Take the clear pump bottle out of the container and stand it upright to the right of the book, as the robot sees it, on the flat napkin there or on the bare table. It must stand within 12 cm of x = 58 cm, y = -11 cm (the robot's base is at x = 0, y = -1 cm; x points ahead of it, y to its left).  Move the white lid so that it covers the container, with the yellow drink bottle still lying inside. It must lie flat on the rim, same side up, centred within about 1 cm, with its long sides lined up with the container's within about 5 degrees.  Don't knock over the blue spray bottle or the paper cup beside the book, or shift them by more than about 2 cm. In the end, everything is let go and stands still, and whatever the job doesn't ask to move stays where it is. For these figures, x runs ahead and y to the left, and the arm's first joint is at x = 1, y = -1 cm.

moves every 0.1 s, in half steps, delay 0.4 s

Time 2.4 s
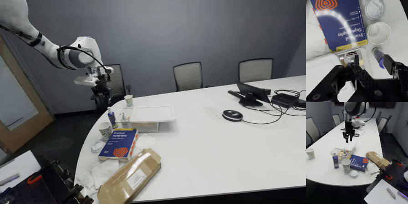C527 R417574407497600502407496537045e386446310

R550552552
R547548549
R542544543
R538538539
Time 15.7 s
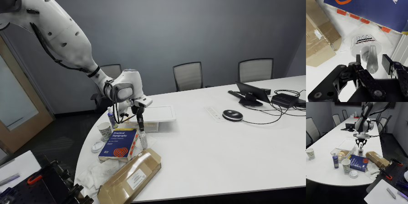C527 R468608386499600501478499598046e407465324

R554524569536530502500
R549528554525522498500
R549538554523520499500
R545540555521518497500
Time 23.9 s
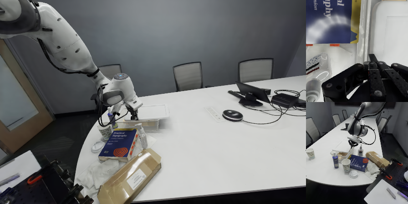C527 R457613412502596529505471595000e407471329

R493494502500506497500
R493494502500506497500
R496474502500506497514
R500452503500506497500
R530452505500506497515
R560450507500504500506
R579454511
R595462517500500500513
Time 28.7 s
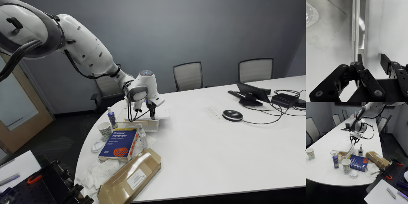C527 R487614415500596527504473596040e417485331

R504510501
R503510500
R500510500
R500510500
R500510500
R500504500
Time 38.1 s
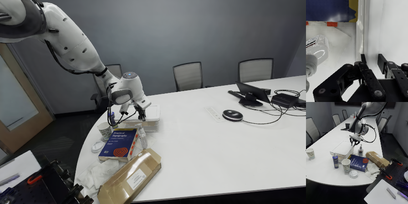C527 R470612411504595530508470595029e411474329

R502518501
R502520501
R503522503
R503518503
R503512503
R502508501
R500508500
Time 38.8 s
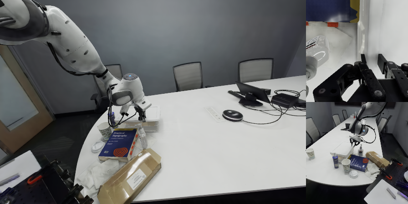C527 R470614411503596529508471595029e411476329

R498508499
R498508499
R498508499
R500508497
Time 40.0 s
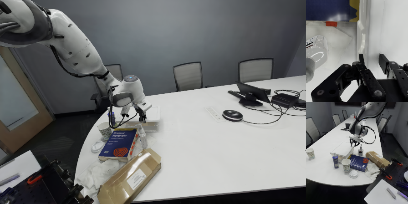C527 R470616411504595530508470595039e412477330

R497384497
R494362495
R486354485
R479390476493502505500
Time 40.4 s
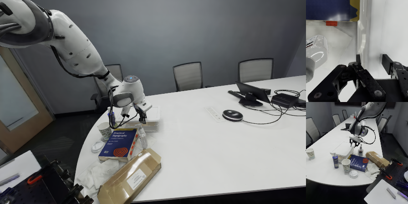C527 R471616412504595530508469595046e412477329

R475430468492502503500
R475466465492504503500
R479484466492504503500
R481490470492504503500
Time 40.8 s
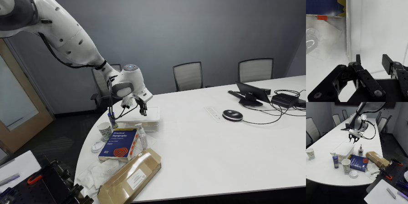C527 R473598416505594534506466594046e409469327

R484486476492504503500
R486482480493504502500
R488482487
R491486492
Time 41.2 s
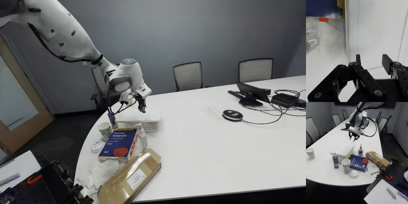C527 R472596414504594533506467594046e407466325

R495494496
hold
R504506501
R505506504
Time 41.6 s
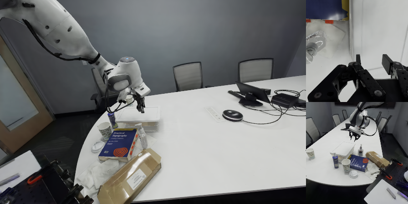C527 R470593412504595530508470595046e405464324

R505504504
R503504505
R503504505
R503504505
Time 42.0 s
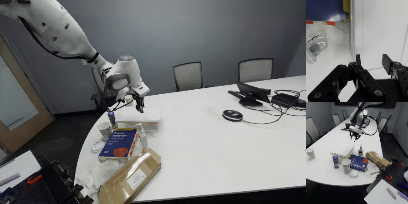C527 R470593411504596529509471595046e404463323

R503504505
R503504505
R503504505
R503504505
R505502507
R505502507
R503500505
R503500503
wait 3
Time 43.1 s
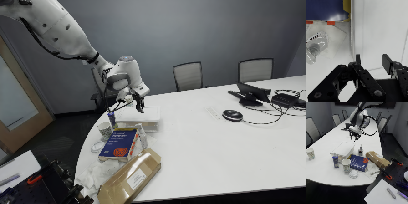C527 R470594411504596529509471595046e404463323

hold
hold
hold
hold
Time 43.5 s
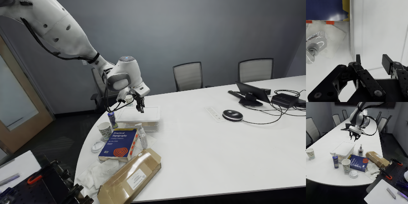C527 R470594411504596529508470595046e404463324

hold
hold
hold
hold
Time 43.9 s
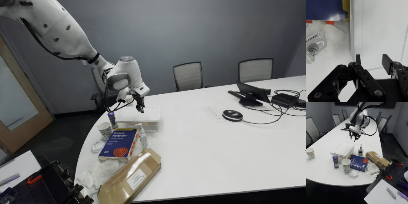C527 R470594411504596529508470595046e404463324

hold
hold
hold
hold
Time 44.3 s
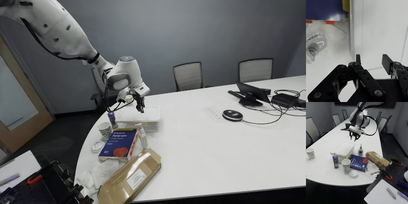C527 R470594411504596529509470595046e405463324

done
